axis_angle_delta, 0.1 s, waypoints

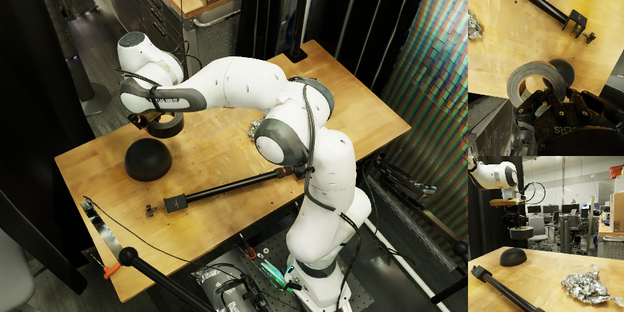R 564 275 188, -3 3 -100, -29 96 4, 29. Camera -265 427 1210, 49 -27 -83, -47 -88 0

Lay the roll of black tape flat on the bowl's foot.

position: -1.9 5.1 -2.0; rotation: -0.08 -0.09 0.99 17.6; gripper: 0.0
